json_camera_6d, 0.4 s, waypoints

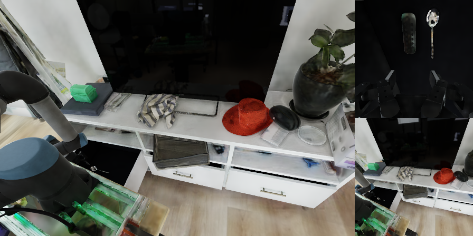R -616 329 1132, 42 70 57, 41 -71 57, 58. Camera 692, -10 -71 -70
{"arm": {"position": [-0.616, 0.329, 1.132], "rotation": [-0.810, 0.006, 0.586, 0.409, -0.710, 0.573], "gripper": 0.058}}

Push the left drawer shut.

{"arm": {"position": [-0.619, 0.324, 1.125], "rotation": [-0.815, 0.021, 0.579, 0.396, -0.710, 0.583], "gripper": 0.020}}
